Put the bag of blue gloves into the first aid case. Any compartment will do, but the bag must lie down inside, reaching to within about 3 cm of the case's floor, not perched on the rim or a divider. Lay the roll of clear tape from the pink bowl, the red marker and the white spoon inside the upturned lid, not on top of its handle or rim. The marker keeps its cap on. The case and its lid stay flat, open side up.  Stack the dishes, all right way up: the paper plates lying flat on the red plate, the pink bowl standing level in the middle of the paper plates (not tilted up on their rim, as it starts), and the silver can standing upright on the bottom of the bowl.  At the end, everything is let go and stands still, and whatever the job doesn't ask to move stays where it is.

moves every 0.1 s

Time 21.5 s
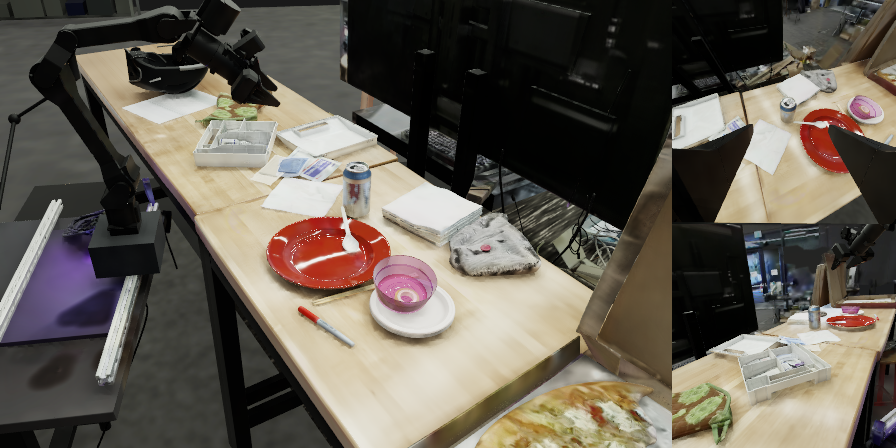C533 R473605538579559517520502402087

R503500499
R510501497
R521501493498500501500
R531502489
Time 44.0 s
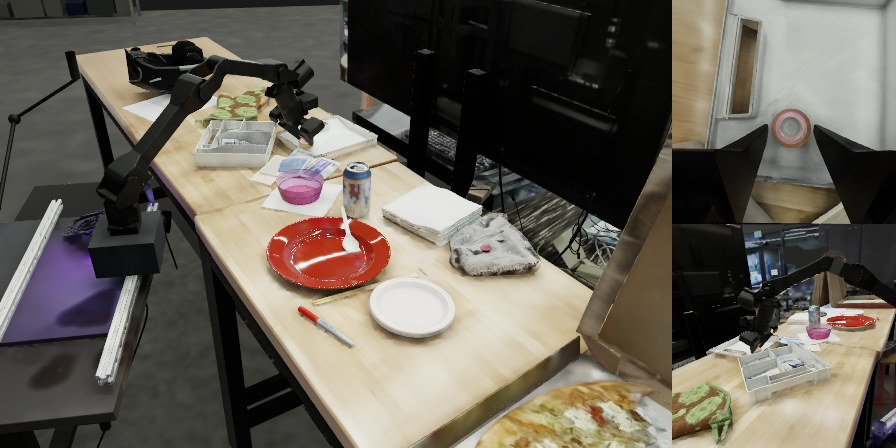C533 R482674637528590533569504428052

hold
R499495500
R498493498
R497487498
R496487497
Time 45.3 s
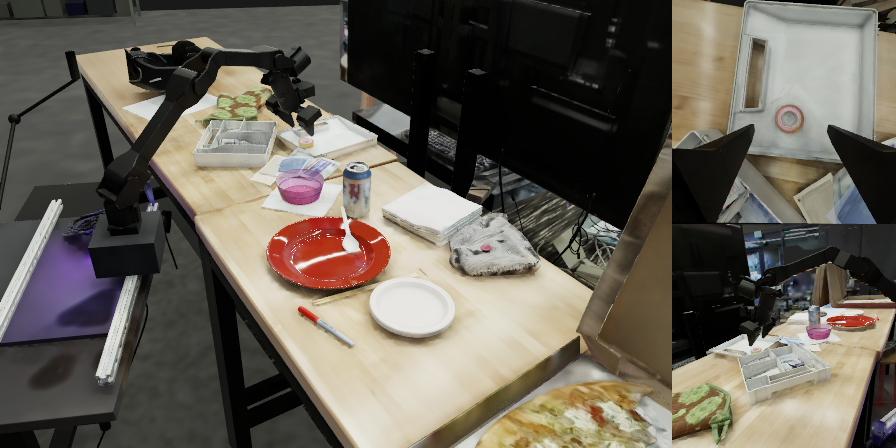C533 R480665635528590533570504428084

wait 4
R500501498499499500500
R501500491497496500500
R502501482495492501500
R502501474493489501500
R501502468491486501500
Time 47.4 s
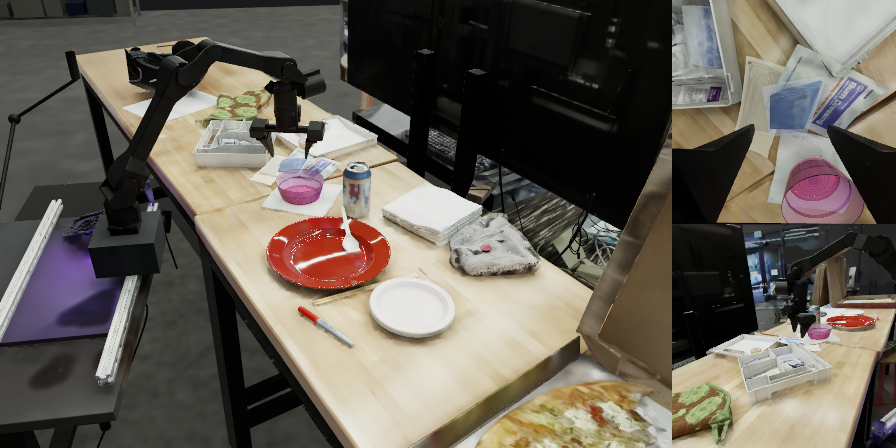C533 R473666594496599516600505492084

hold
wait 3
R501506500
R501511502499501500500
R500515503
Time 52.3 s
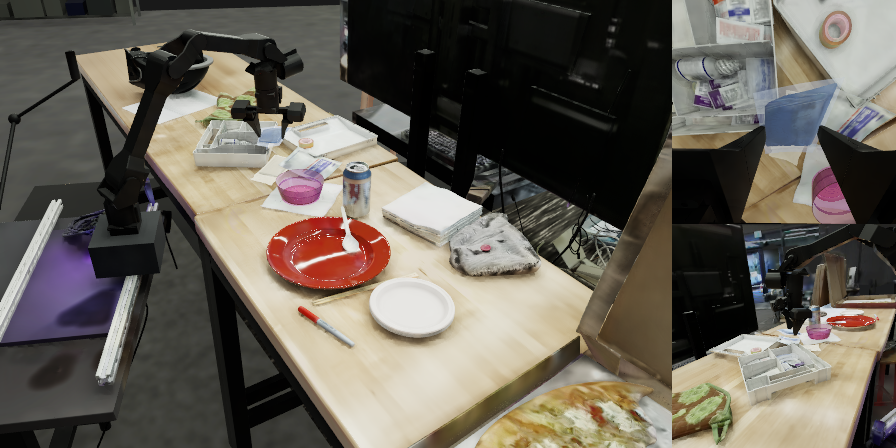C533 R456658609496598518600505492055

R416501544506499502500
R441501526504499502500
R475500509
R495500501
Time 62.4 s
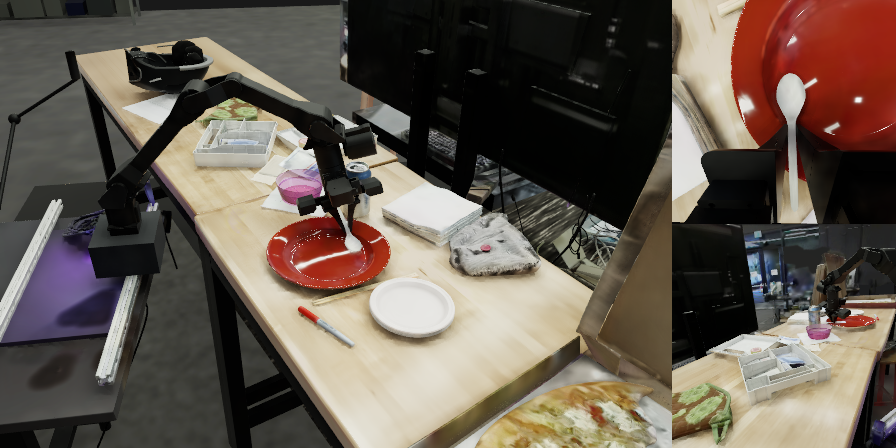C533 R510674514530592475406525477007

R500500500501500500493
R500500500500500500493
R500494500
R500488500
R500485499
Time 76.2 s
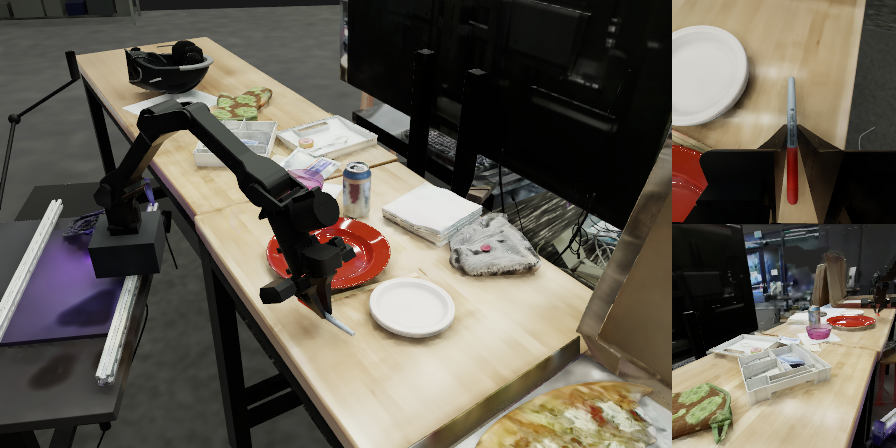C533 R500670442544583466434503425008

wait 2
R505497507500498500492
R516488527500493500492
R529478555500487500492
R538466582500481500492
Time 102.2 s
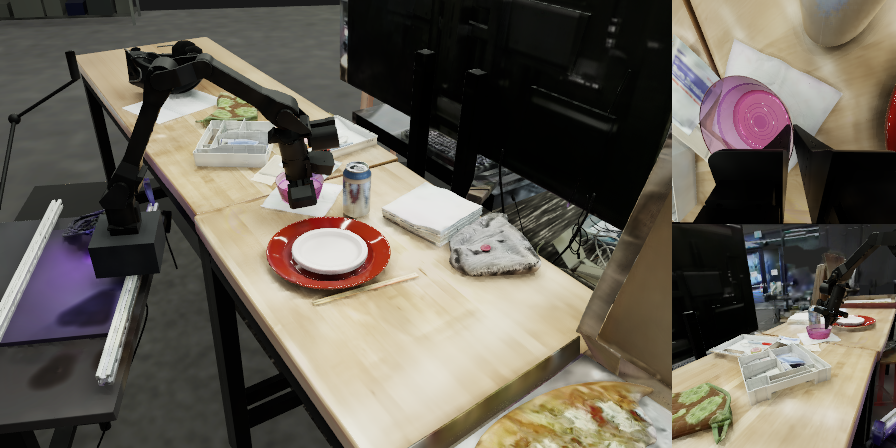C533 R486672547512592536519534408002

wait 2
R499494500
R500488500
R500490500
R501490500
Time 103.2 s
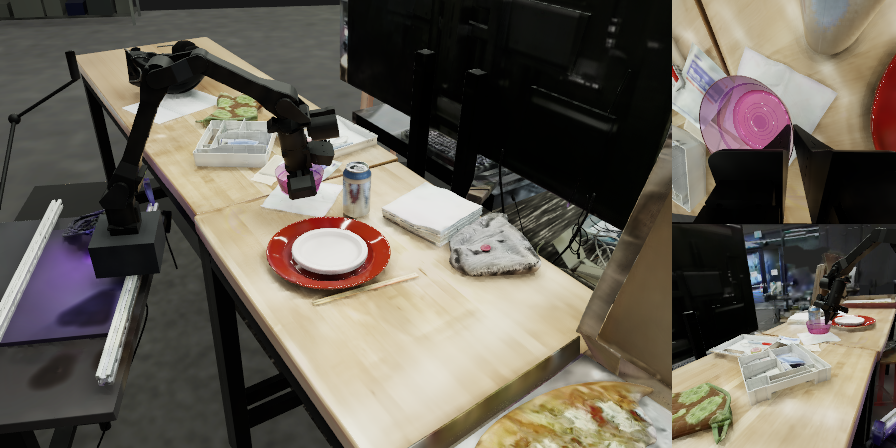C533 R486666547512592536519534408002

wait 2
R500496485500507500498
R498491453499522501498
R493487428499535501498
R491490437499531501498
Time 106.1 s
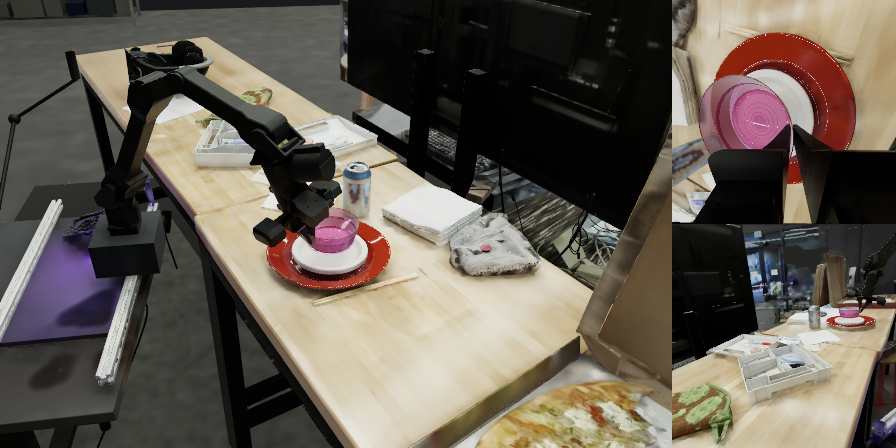C533 R492662485535593509433532433002

R500513500
R500515500
R500511500
R501505500
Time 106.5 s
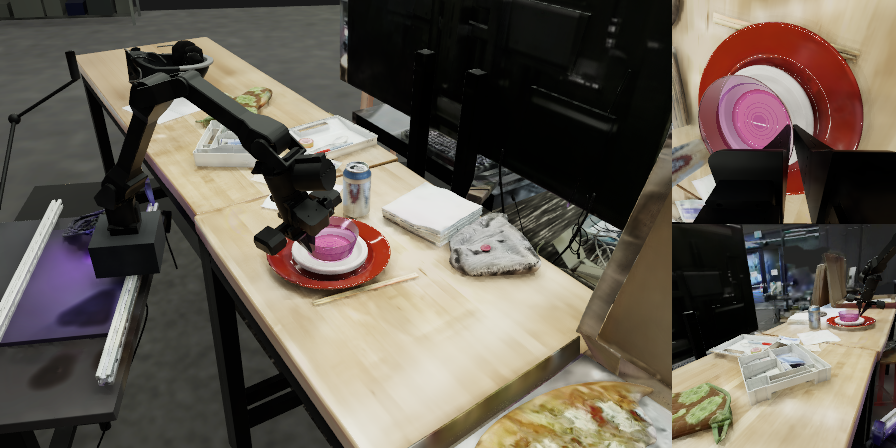C533 R492667485535593508433531433002

R501502500
R501501500500500500516
R500501499500500500516
R500500500500500500514
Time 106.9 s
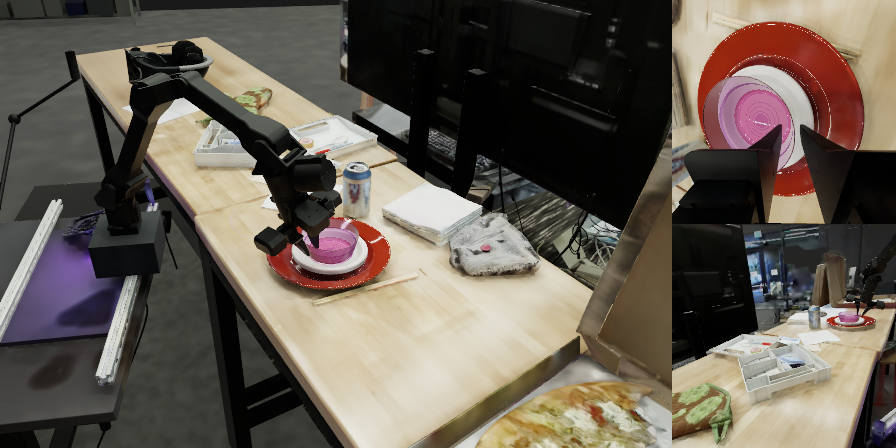C533 R492667485535593508433531433019

hold
hold
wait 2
R500496500
R499491500
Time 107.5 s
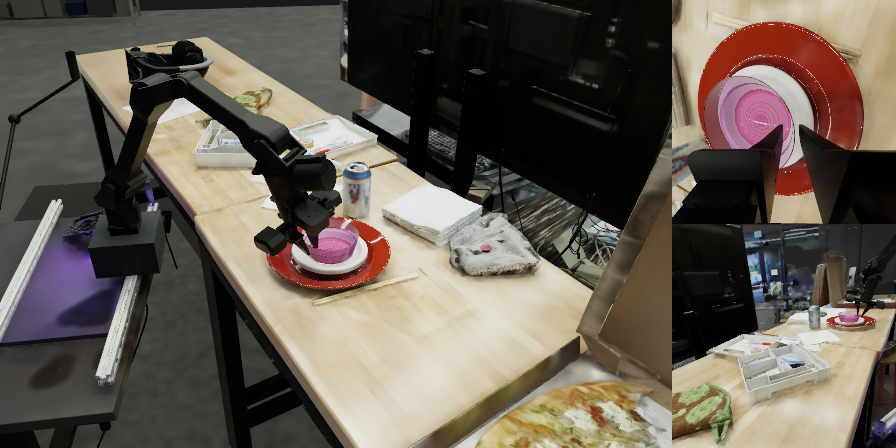C533 R492666485534593509433531433018

R498487499
R497486498
R497485497
R497487498
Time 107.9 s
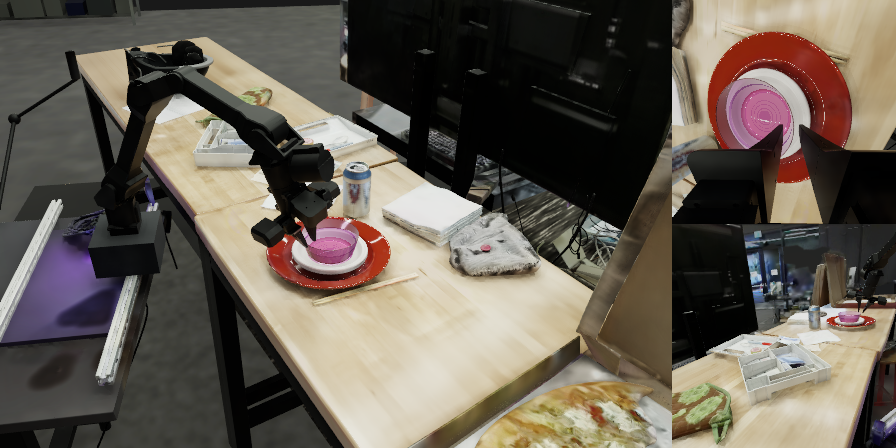C533 R491661485534593509433531433018

R498486499500500500540
R500485500500500500540
R500484500500500500540
R500490500500500500533
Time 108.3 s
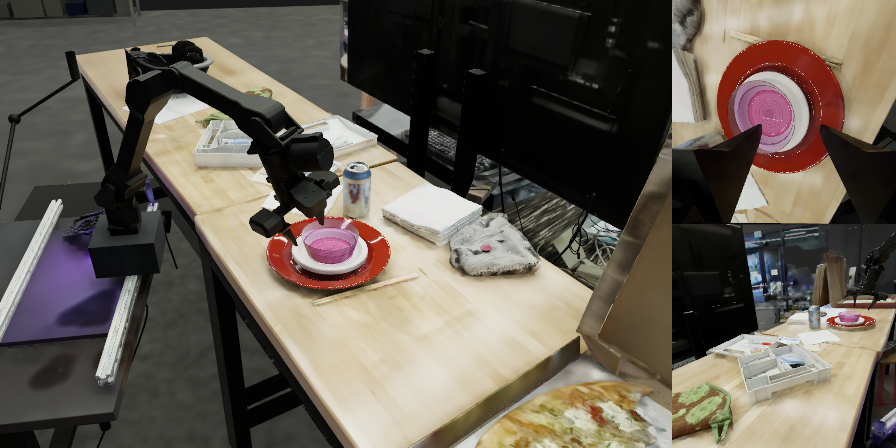C533 R491656484534594509432531433074

R500496500500500499519
hold
hold
hold
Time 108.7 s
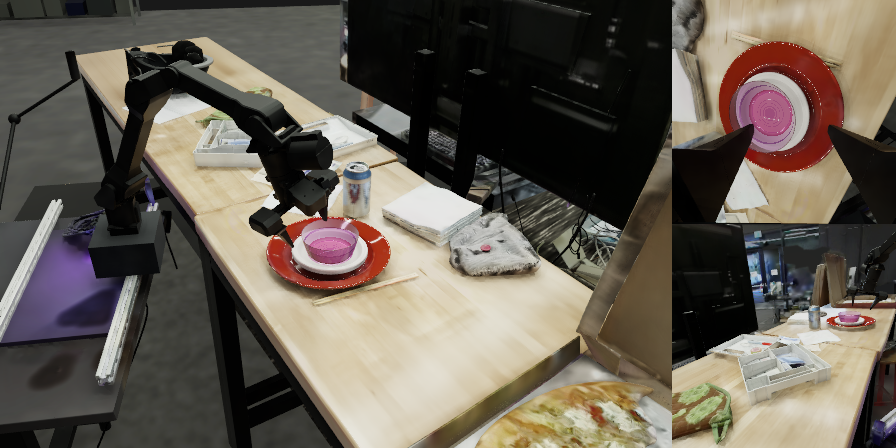C533 R491655484535593509433531433085

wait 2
R504498506499496499500
R514495520495487495500
R526488540490475490500
R534482559486466485500
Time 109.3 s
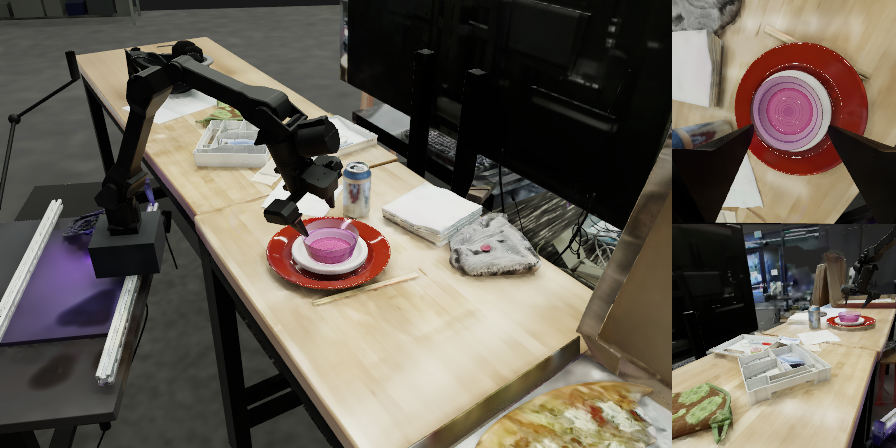C533 R498652495541591510453530417085

R534478573484460482500
R531475581483458480500
R524474583483460479500
R515475577485465481500
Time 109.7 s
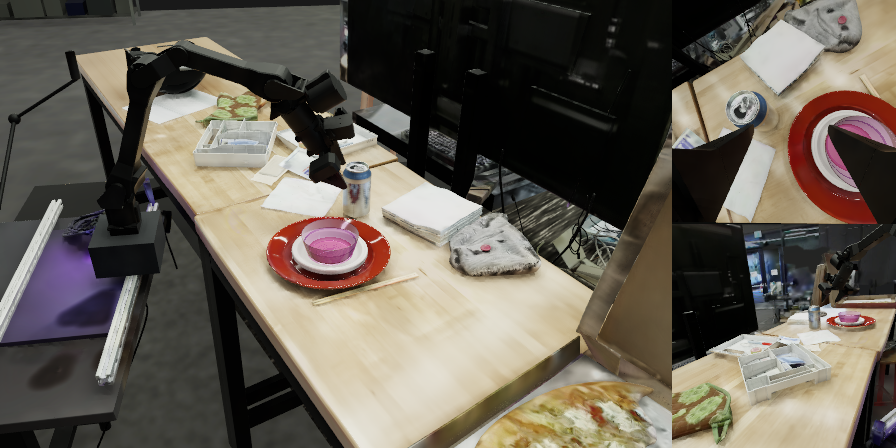C533 R509642528557580519514514402085

R508479561488473484500
R503487538493483490500
R501495515497493496500
R500499502
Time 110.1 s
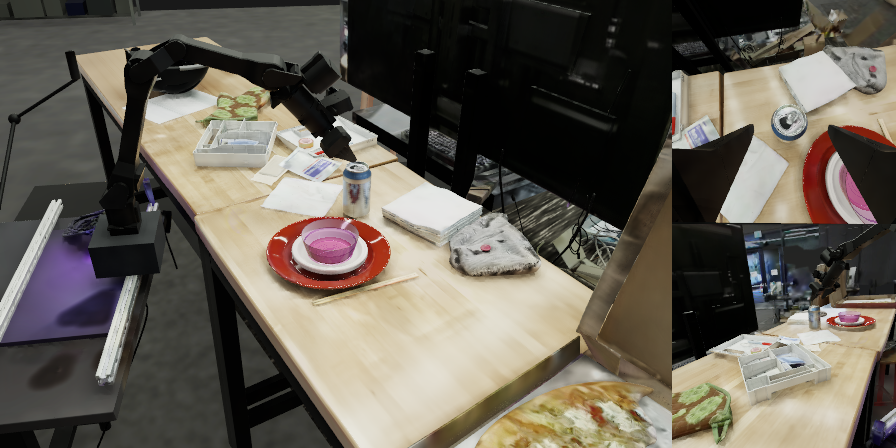C533 R511638542561575525535503406085

hold
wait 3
R502505500
R504511502
R505516502
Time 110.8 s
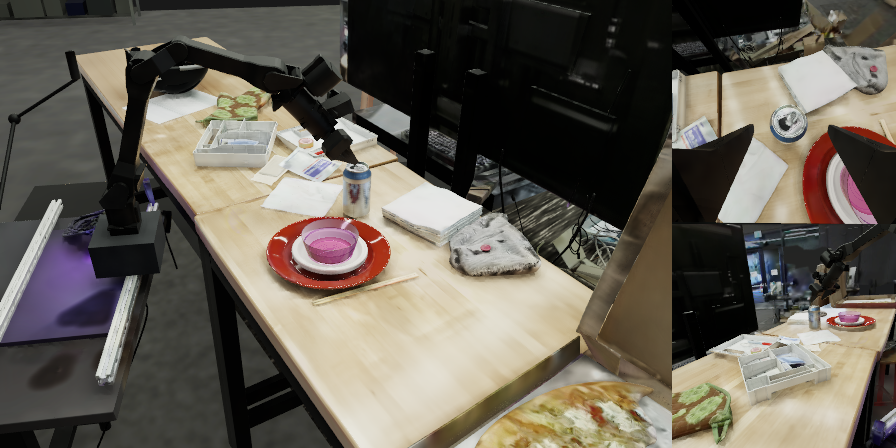C533 R512640542562575525535502406085

R505516501
R505515502
R505515502
R505515502
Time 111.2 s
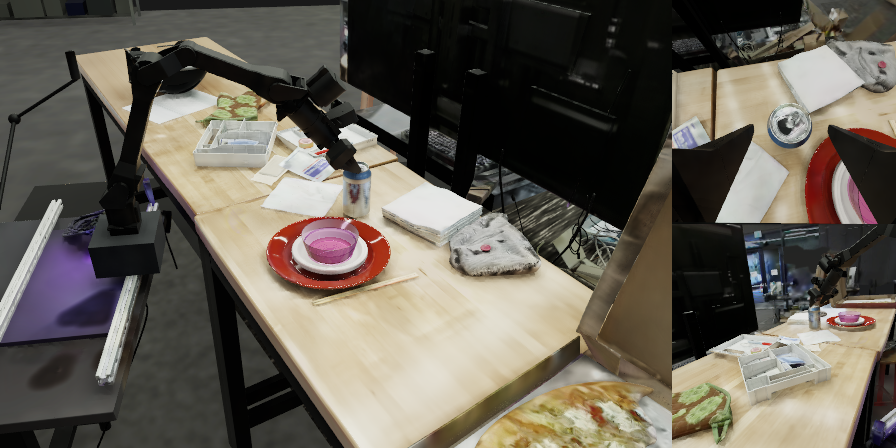C533 R514646543562575525535502406085

R504512501
R504512501
R505513502
R505515501
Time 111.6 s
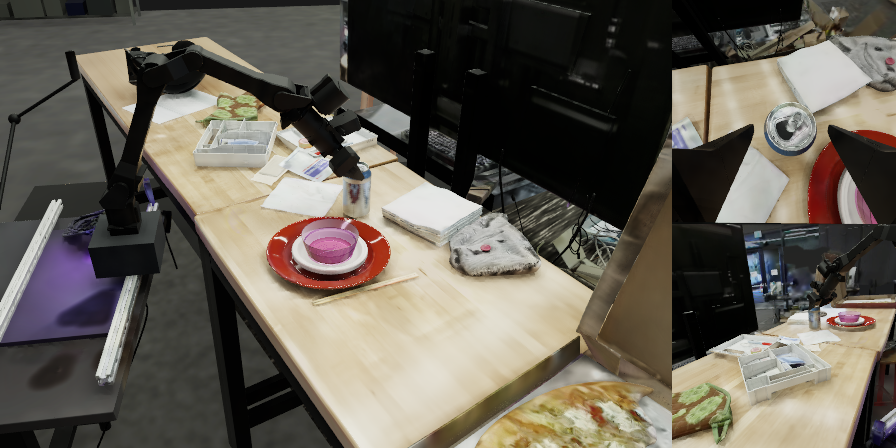C533 R516650543562575525535502406085

R504516502
R504514501
R504512501
R504512502
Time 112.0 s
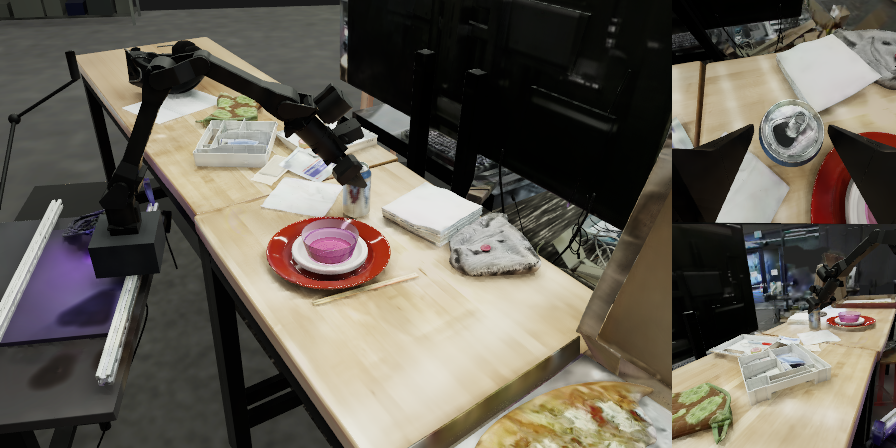C533 R517655544562575525535502406085

R502510501
R501506501
R500503500500500500494
R500502500500500500494
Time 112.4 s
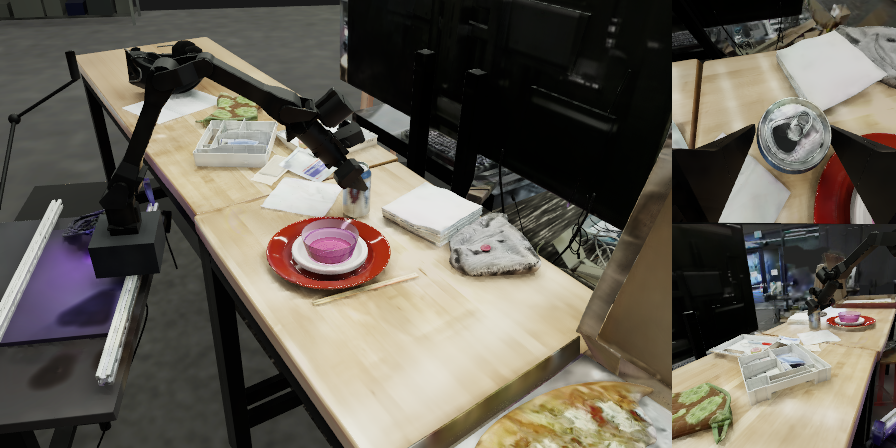C533 R518657544562575525535502406079

R500501501500500500488
R500500500500500500488
R499501500500500501488
R500501500500500501488
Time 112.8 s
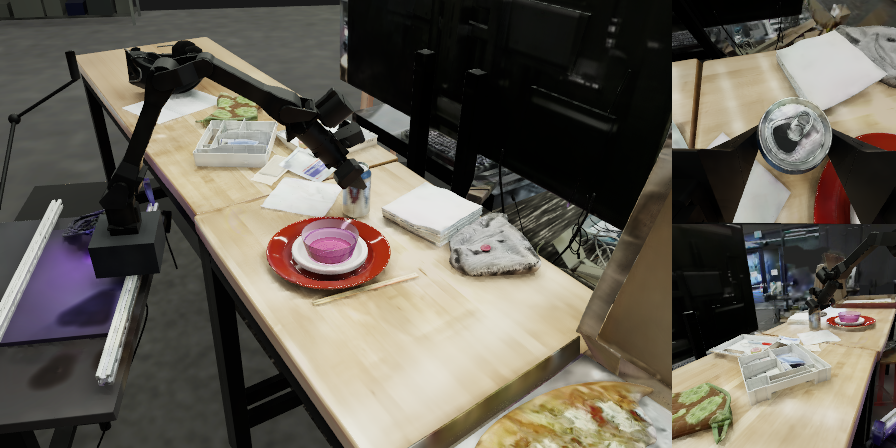C533 R518657544562575525535503406062

R500501500500500500494
R500500500500500500488
R500501500500500500494
R500500500500500500494
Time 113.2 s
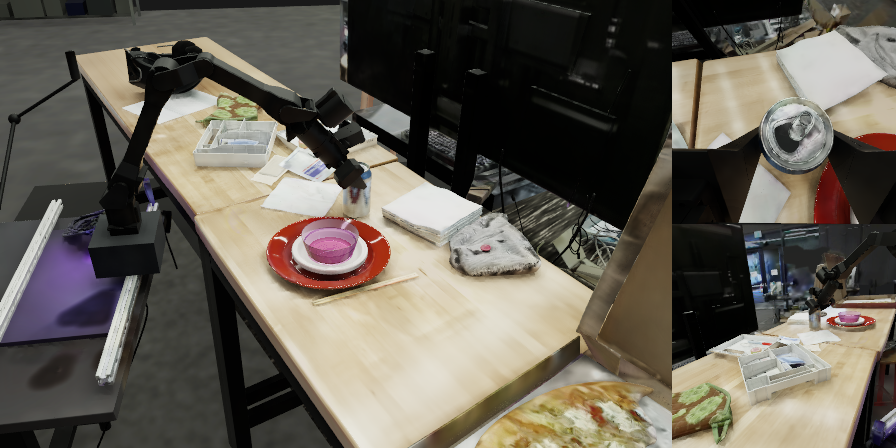C533 R518657544562575525535502406057

R499495500500500500488
R500488500500500500494
R500484500500500500494
R500482500500500499494
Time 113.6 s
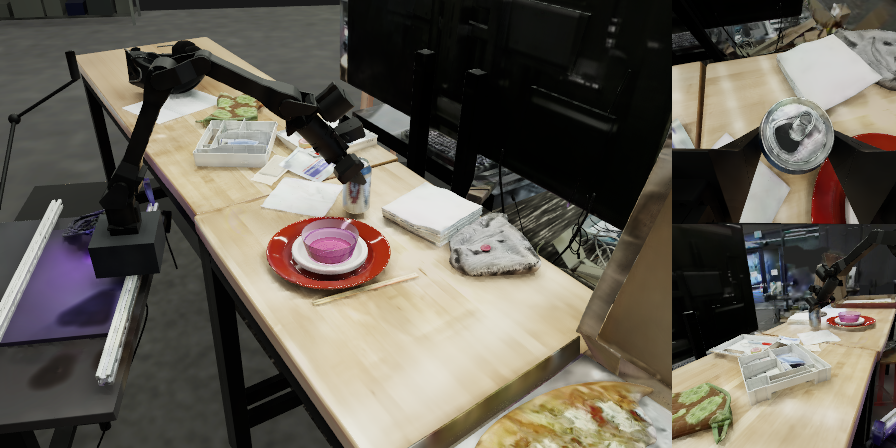C533 R518653544561575525535503406056

R500483500500500500504
R500483500
R500483500
R500485500
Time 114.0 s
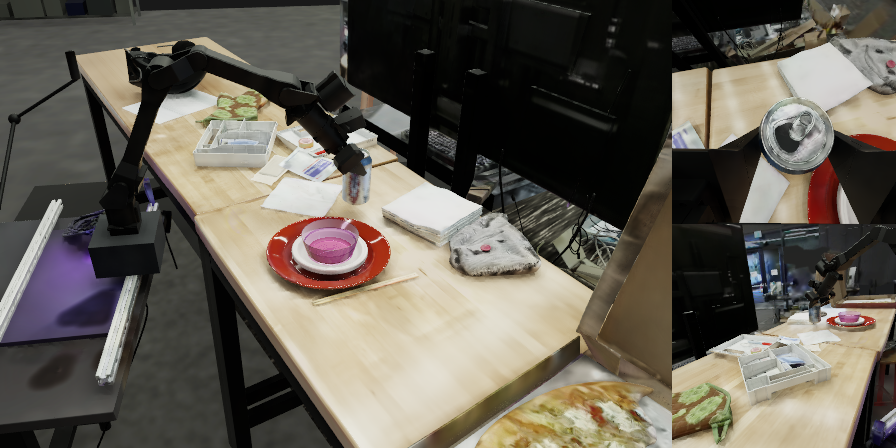C533 R518648544561575525535503406056

R500485500
R500484500
R500482500
R500483501
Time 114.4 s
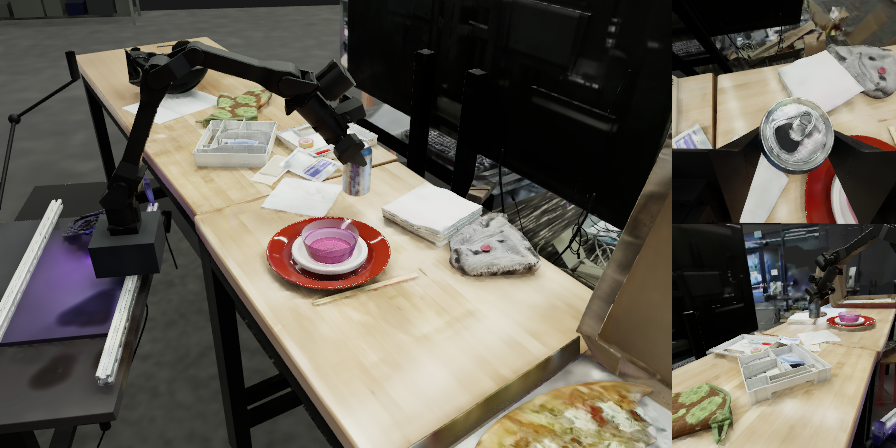C533 R518642544561575525535503406056

R500484500
R500485500
R500491500
R501495500
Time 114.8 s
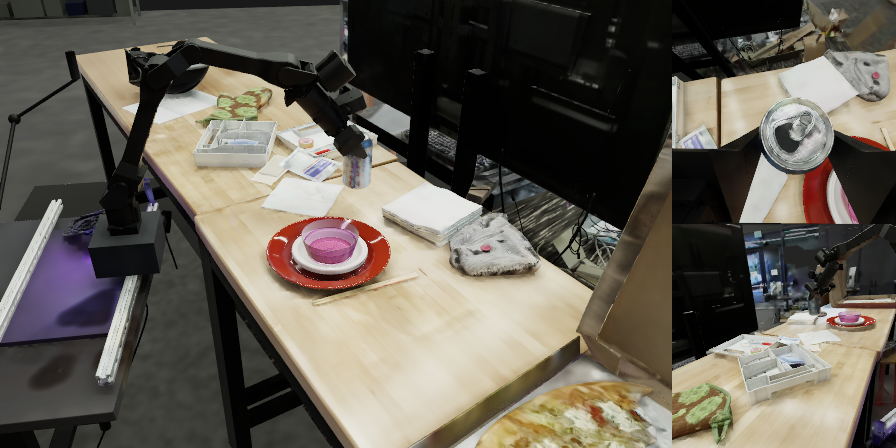C533 R518638544561575525535503406056

R501497500
hold
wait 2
R499499485500505499500
R492500447500517500500
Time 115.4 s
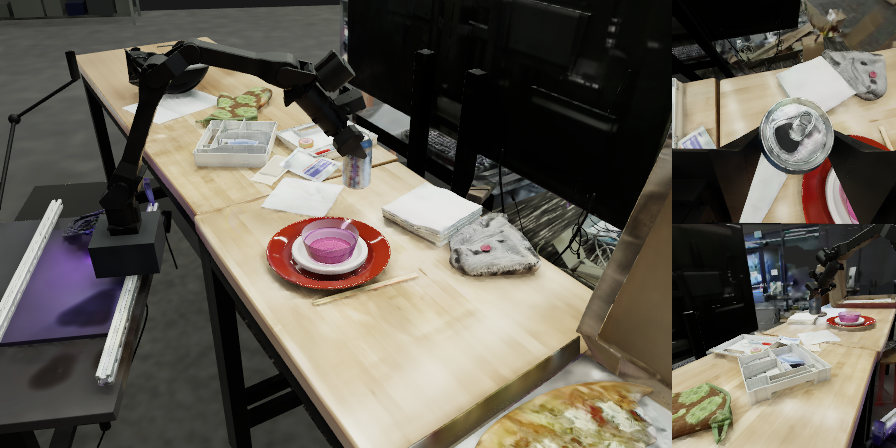C533 R517638540562575522530503405056

R482502406500530500500
R469502387501537499500
R462503398501535499500
R469503433500524499500
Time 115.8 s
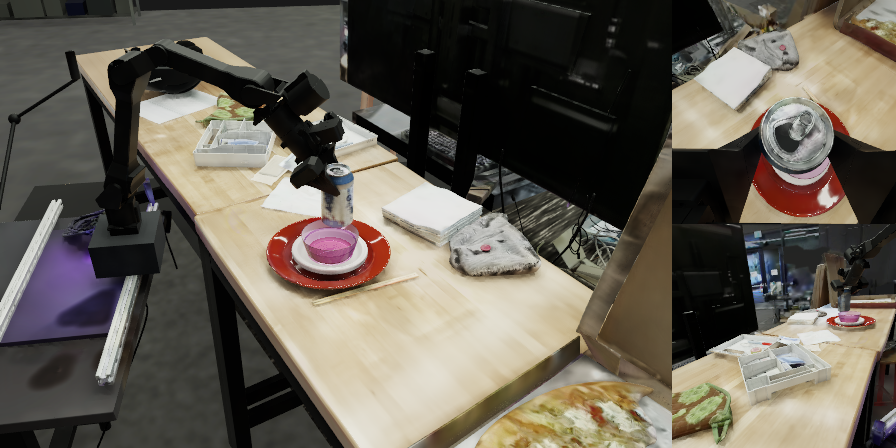C533 R505638500566575492484503401056

R486501474500510500500
R497499496
hold
hold
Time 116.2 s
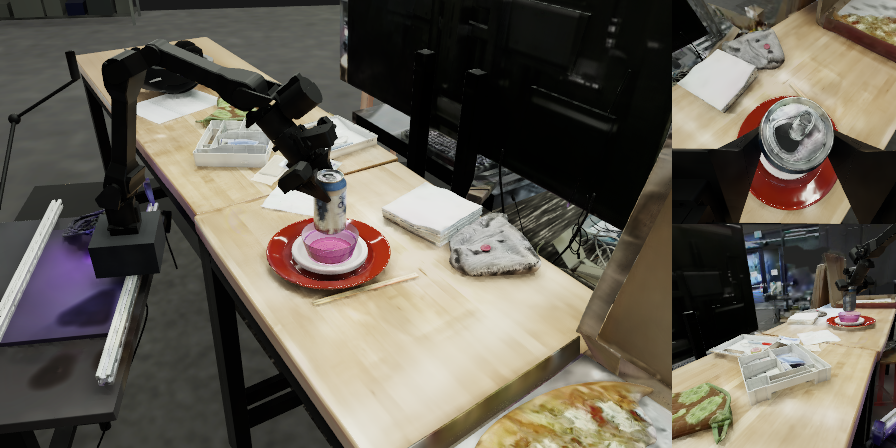C533 R503638496566575488479503402056

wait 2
R500506500
R500512500
R500516500
R501515500
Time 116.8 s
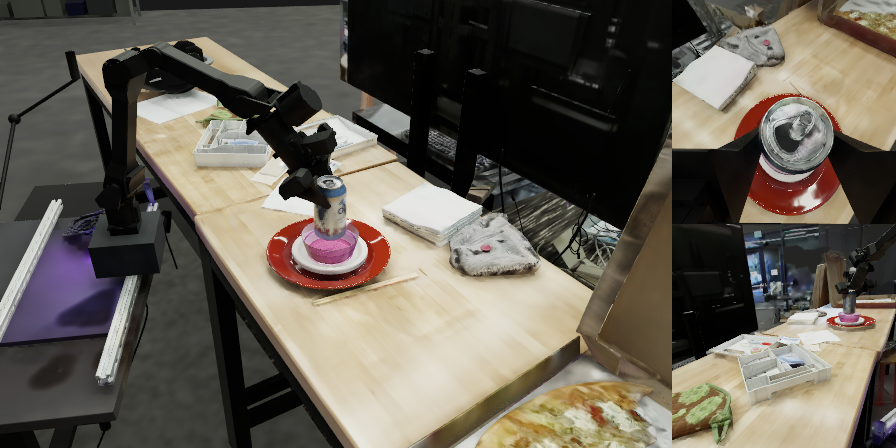C533 R503642496566574488480503402056

R500511500
R499511500
R500514500
R500516500
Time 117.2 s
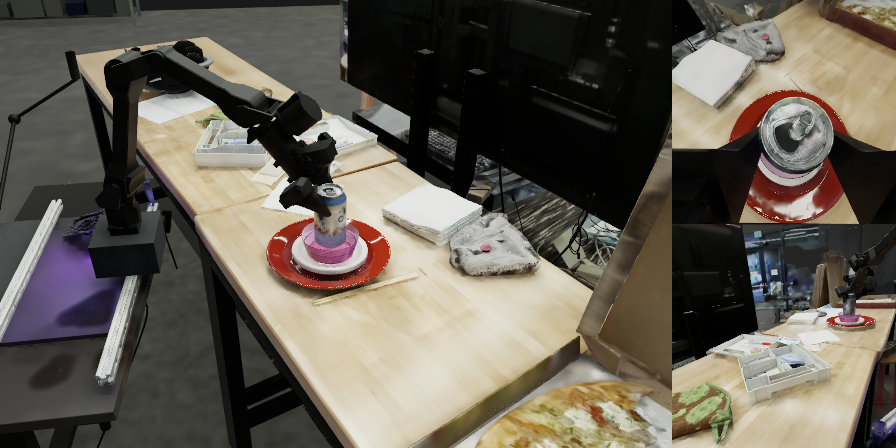C533 R503647496566574488480503402056

R500510500
R500509500
R500511500
R499510500
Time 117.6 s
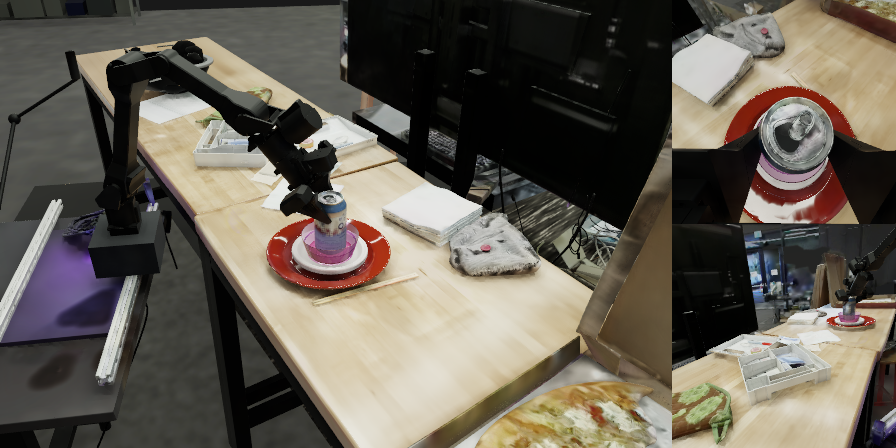C533 R503651496566574488480503402056

R499506500
R500502500500500500530
R500502500500500500530
R500501500500500500519
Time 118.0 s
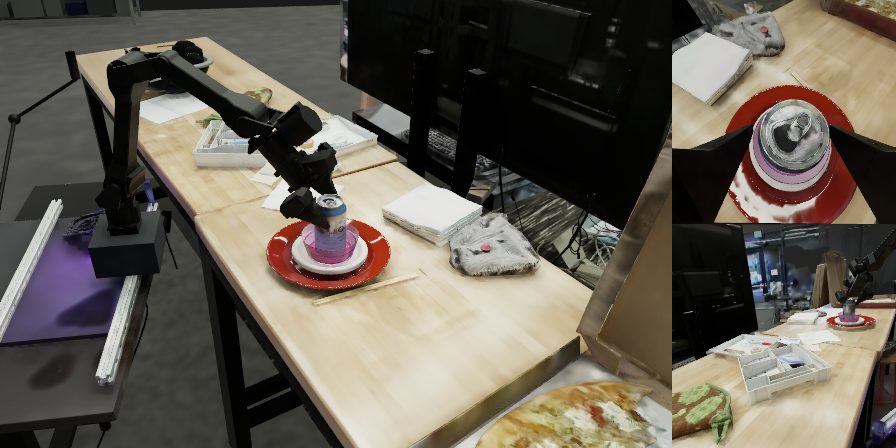C533 R503652496566574488480503402087

hold
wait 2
R496497501
R492492502
R490489502
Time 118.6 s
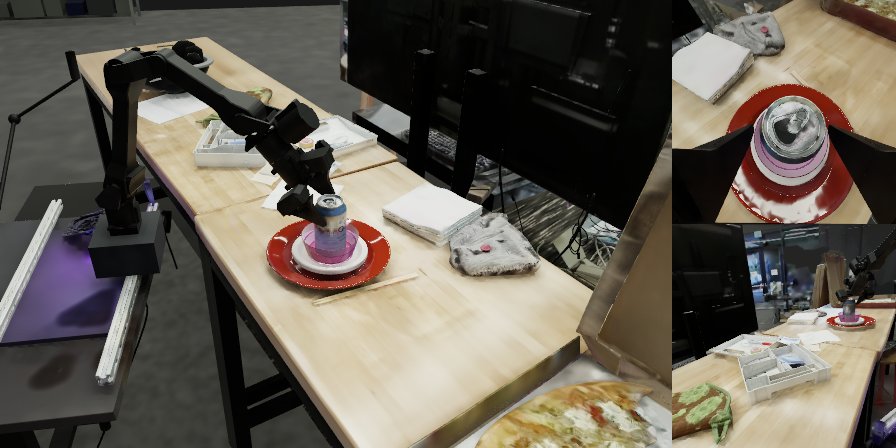C533 R501650497566574488480503402086

R493490502
R493491502
R493489502
R492487502
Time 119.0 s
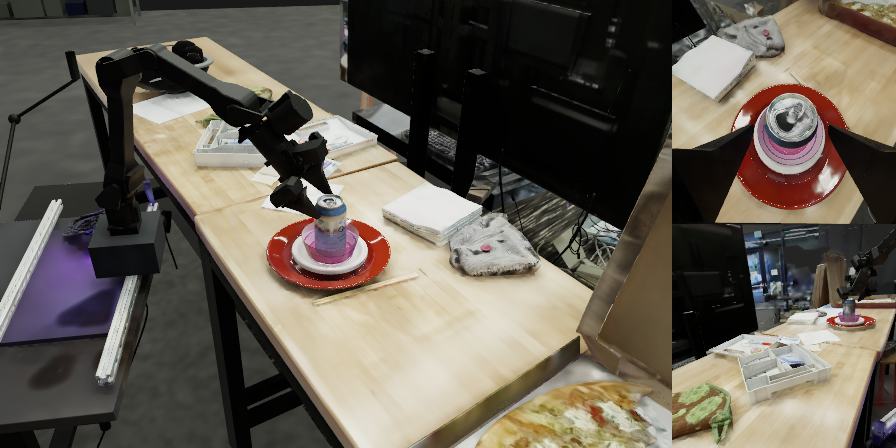C533 R498646497566574488480503402086

R492487502
R492486502
R494489502
R494488502
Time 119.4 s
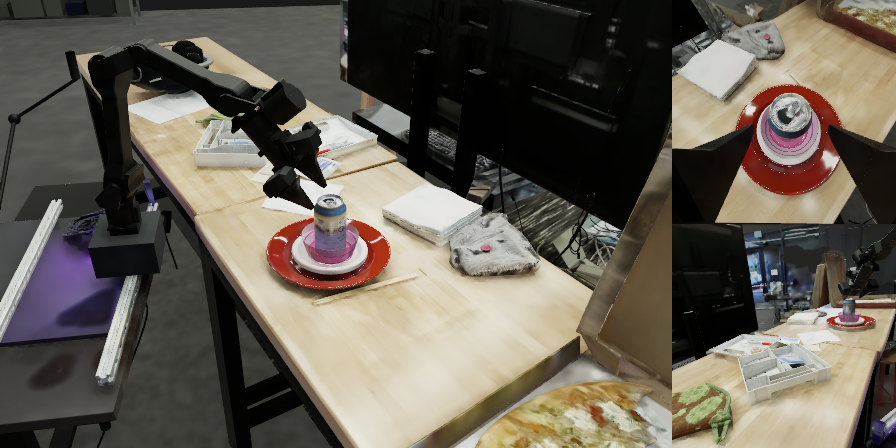C533 R495641498566574488480503402086

R493488501
R492486502
R492487502
R492486502
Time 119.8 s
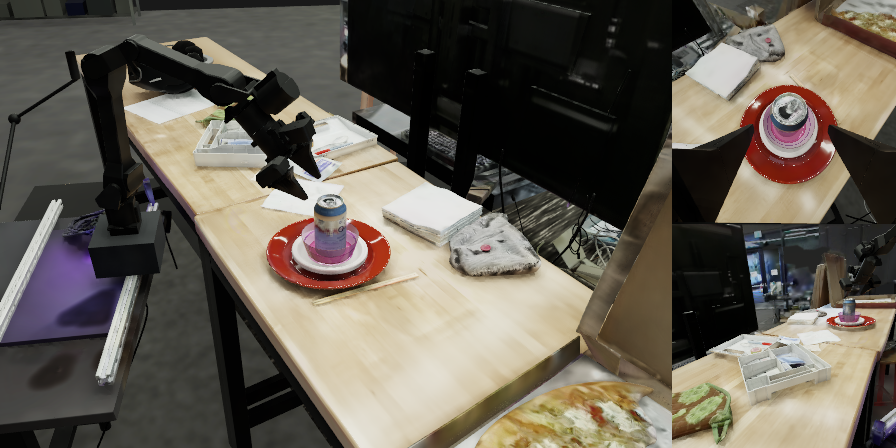C533 R492636499566574488480503402086

R494488501
R497494501
hold
hold
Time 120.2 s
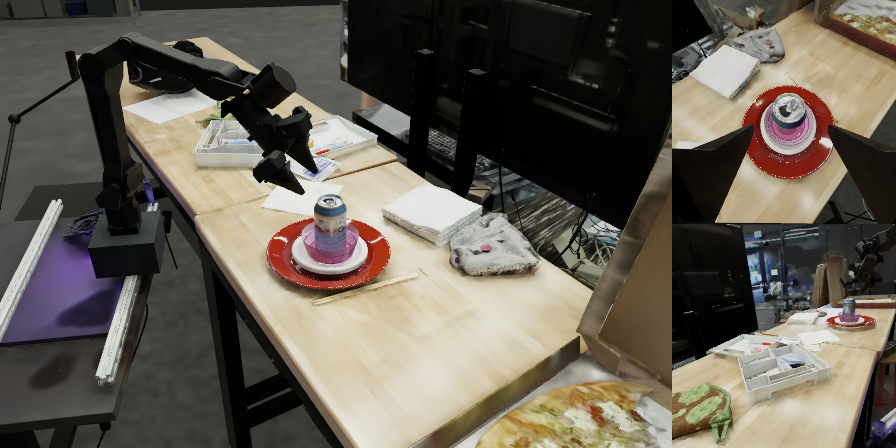C533 R491634499566574488480503402086

hold
hold
hold
hold
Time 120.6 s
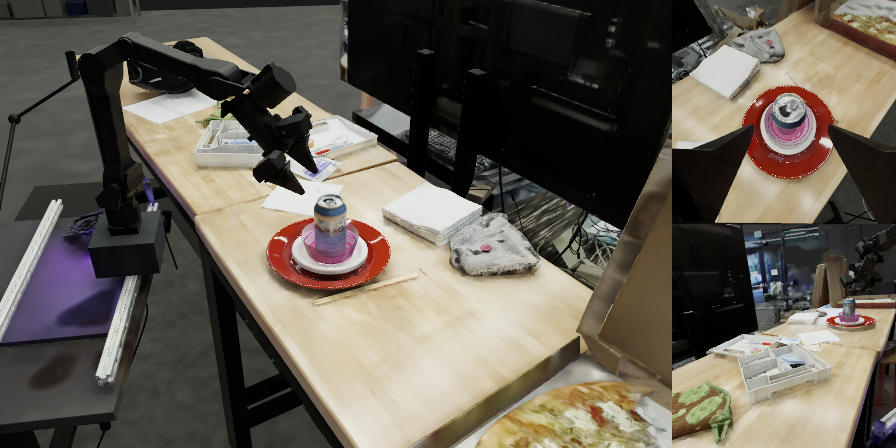C533 R491634499566574488480503402086

hold
hold
hold
hold
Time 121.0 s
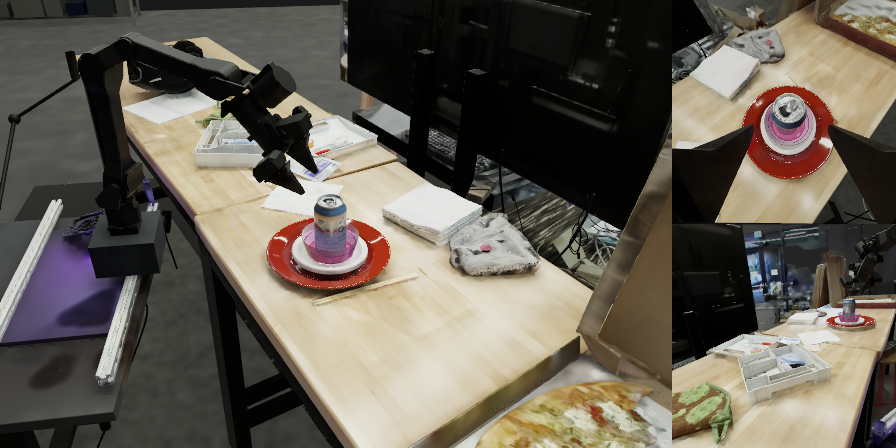C533 R491634499566574488480503402086

hold
hold
hold
hold
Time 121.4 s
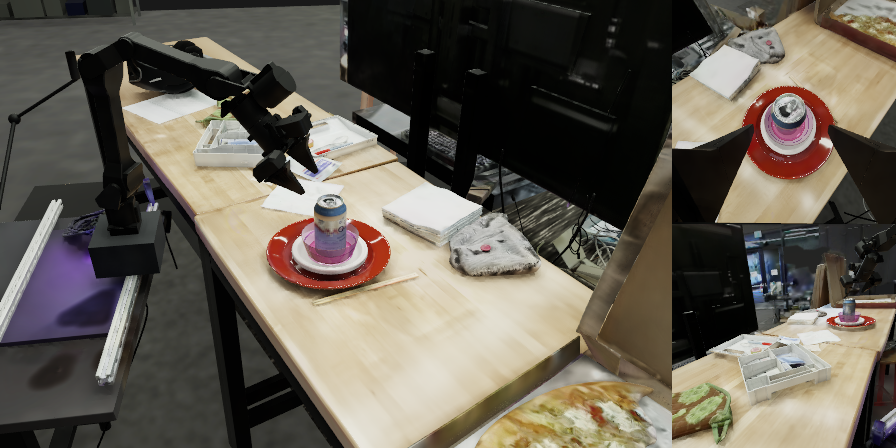C533 R491634499566574488480503402086

done
